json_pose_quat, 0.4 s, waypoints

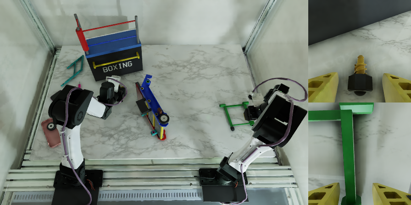R 279 -495 21, 21 2 -98, 9 -100 0, 34. L 461 175 15, 86 -16 -49, -18 -98 0, 48. Camera -170 -5 946, 50 -1 -87, -1 -100 1
{"right": {"position": [0.279, -0.495, 0.021], "rotation": [0.007, -0.993, -0.045, -0.105], "gripper": 0.034}, "left": {"position": [0.461, 0.175, 0.015], "rotation": [0.045, 0.860, -0.078, 0.502], "gripper": 0.048}}

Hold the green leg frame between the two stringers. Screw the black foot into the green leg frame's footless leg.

{"right": {"position": [0.280, -0.490, 0.014], "rotation": [0.002, -0.992, -0.054, -0.110], "gripper": 0.033}, "left": {"position": [0.460, 0.176, 0.013], "rotation": [0.044, 0.862, -0.078, 0.498]}}
